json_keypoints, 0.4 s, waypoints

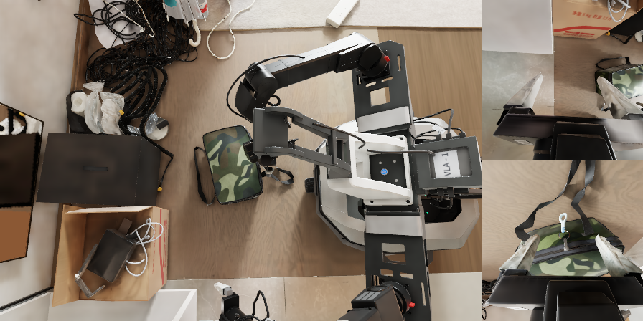R 225 -88 159, 0 14 -99, -4 99 14, 101. L 393 381 374, 54 -13 -83, 1 -99 16, 101. Camera 328 113 1193, 0 -18 -98, -100 -1 0
{"right": {"points": [225.5, -104.3, 277.7, 227.7, -147.5, 150.5, 222.3, -27.8, 167.3]}, "left": {"points": [327.8, 397.5, 473.2, 393.6, 321.8, 383.7, 392.4, 441.1, 363.7]}}

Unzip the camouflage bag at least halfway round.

{"right": {"points": [242.1, -97.7, 242.0, 243.8, -109.3, 119.1, 241.3, -51.8, 127.4]}, "left": {"points": [347.9, 377.8, 431.4, 401.1, 329.6, 332.3, 411.3, 375.7, 326.8]}}
